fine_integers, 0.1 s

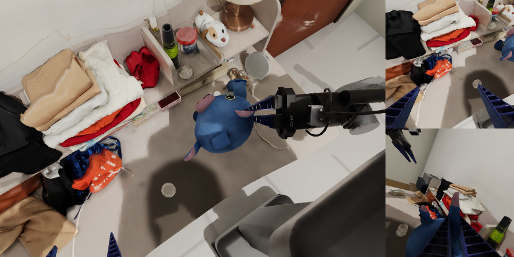R 291 -10 299, 42 89 16, 77 -44 45, 16. L 242 426 344, 76 -28 -58, -36 -93 -2, 103. Camera 172 228 854, 27 -18 -94, -55 -83 0
29059,-1031,29859,-12282,-12733,-19675,1642,24172,42627,34440,26155,-5017,13564,10340

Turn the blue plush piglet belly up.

26752,-383,28307,-10793,-13698,-20337,0,24172,42627,34440,26156,-5017,13564,10340
